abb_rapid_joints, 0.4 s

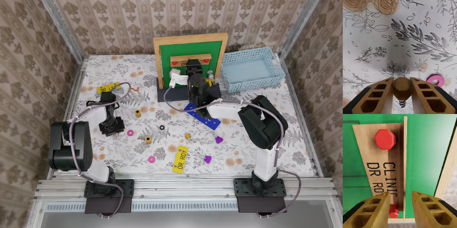R joints 40 110 63 47 37 -90, 472 -44 240, 100 5 0, 0 0 100, 30. L joints -2 87 44 -41 -2 -20, 253 308 28, 11 3 -99, 33 -94 1, 23. Camera -181 22 950, 49 3 -87, 0 -100 -3
T_ROB_R: MoveAbsJ [40.2,109.8,63.3,47.1,37.0,-90.2], vmax, fine, tool0;
T_ROB_R: g_MoveTo 30.1;
T_ROB_L: MoveAbsJ [-1.5,86.9,44.2,-40.7,-2.0,-19.8], vmax, fine, tool0;
T_ROB_L: g_MoveTo 23.3;

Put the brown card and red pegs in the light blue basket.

T_ROB_R: MoveAbsJ [38.3,112.1,68.1,44.8,33.7,-90.3], vmax, fine, tool0;
T_ROB_R: g_MoveTo 30.0;
T_ROB_L: MoveAbsJ [-1.6,89.0,42.9,-38.0,-2.5,-20.2], vmax, fine, tool0;
T_ROB_L: g_MoveTo 0.0;
